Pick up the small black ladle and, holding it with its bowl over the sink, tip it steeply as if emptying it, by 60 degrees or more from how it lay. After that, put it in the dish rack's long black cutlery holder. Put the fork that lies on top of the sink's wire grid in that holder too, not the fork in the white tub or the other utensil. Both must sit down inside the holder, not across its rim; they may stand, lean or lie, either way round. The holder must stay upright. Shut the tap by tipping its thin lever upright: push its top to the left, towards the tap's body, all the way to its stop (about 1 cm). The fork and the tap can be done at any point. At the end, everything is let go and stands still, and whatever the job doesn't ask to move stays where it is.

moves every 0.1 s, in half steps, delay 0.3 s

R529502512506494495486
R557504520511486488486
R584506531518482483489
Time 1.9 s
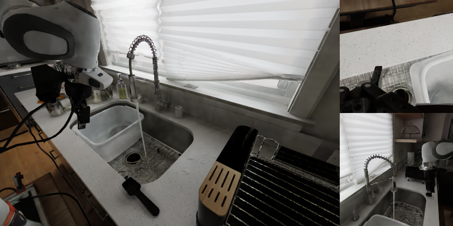C531 R417572354463593501440475576084e358490270

R576504525514484485500
R582504527514482485486
R590504530513480482486
R601504536516476479490
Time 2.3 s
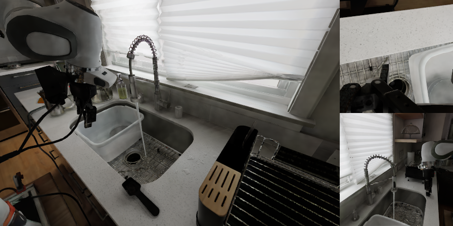C531 R422572356468594506435474572070e359489271

R583502530512482484500
R584502531512480484486
R590502533513478482486
R602502537517476480487
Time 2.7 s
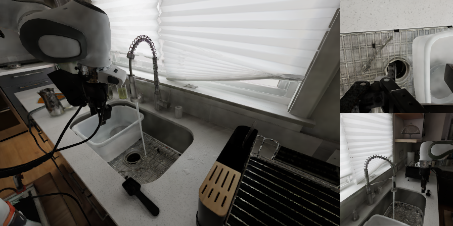C531 R433573360475596511428473564056e363488274

R584502528512482484500
R586504532512482484487
R590502537515480484487
R599502544519476482490
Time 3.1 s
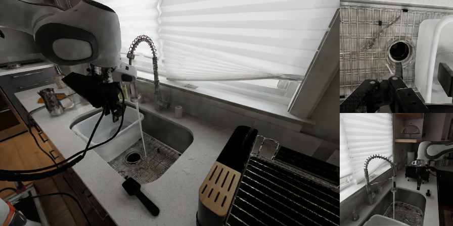C531 R445574364481597517420474555042e367487277

R578502536515482486500
R578502543518482486486
R582500551519480484486
R590500557523478482489
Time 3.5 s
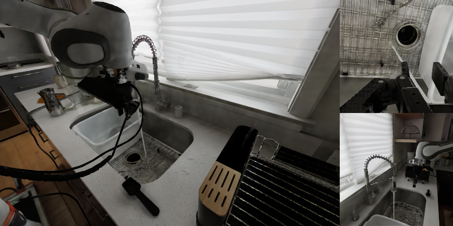C531 R456575368487597522414478545029e372486281

R596502562525478484485
R598502566525476484486
R597504568525478484490
R595502574525476484500
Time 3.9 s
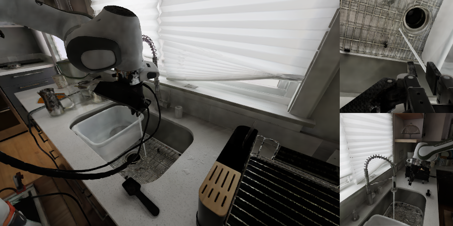C531 R466575373492595531408481535013e377486285

R592502577528476483500
R588502576526478485500
R587502580526478485500
R585502584528478486500
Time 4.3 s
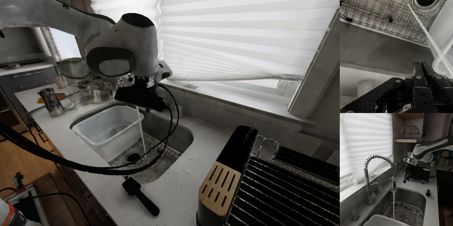C531 R478576382494590542404483522000e384486293

R581502586528478486500
R577502590528478486500
R570502593528476489500
R566500592527476490500
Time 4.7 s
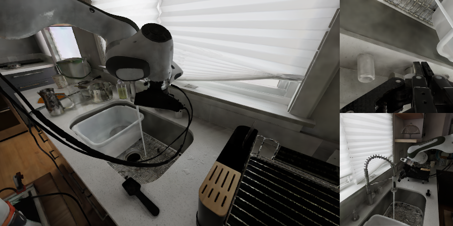C531 R487576392493583555401486510000e391488302

R566500592529476492500
R566498592530476493500
R561498588529476494500
R550498570522480494500
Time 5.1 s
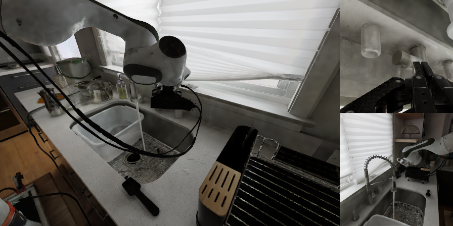C531 R495577405492575566400491498000e399492313

R544498561519482494500
R538494556519484494500
R534490551518486496500
R532490544515488496500
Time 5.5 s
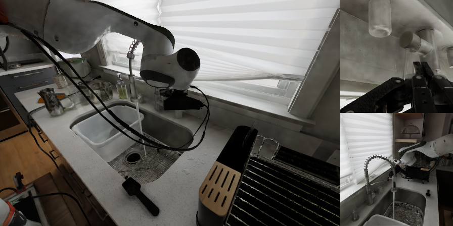C531 R502578416487567573401494488000e406498321

R528492539514488498500
R525492534512490497500
R523492530512490497500
R520490527512492497500
